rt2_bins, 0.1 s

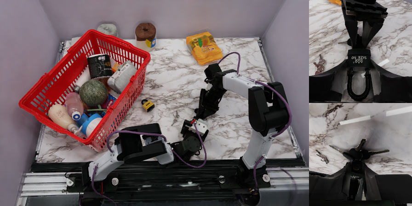R 289 -168 18, -2 25 -97, -22 -95 -24, 26. L 233 -140 25, 88 -46 -13, -47 -88 -3, 53. Camera -162 56 938, 49 -1 -87, -2 -100 0

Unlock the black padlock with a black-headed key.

0 128 128 128 128 127 128 255 128 128 128 128 128 128 225
